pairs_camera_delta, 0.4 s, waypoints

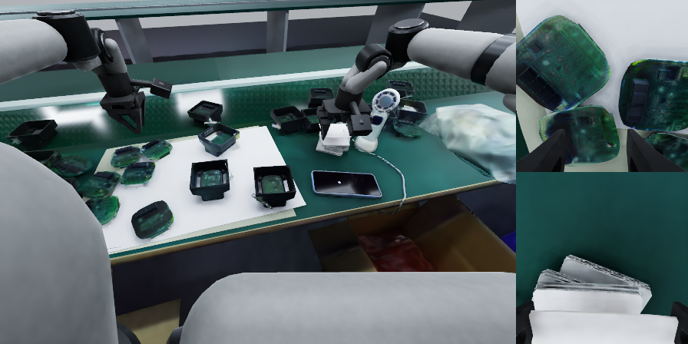R 219 -101 574, 3 69 72, -100 3 1, 75. L -308 -119 537, 1 70 71, 18 70 -69, 34. Base. Camera 418, -1 -70 -72

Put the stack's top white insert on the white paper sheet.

R: position x=-142 y=+25 z=-15 rotation rx=-0.3 ry=+3.6 rz=+3.8 grip=-5 | L: grip=+1 | base forward=+0 left=+0 turn_left=+0.0
